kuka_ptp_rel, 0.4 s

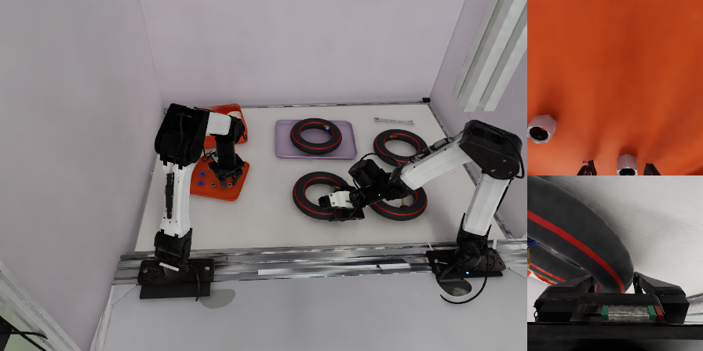R joints 58 96 39 9 -10 -43, 178 -53 29, 19 64 -74, -92 -15 -36, 43. L joints -22 113 75 -54 1 -51, 322 265 20, -3 1 -100, 47 -88 -2, 29. Camera -560 187 939, 71 -3 -71, -4 -100 0

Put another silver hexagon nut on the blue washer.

R: GRIP(34.5)
L: PTP_REL {A1 -0.06, A2 0.05, A3 0.01, A4 0.07, A5 0.00, A6 -0.06}
L: GRIP(27.9)
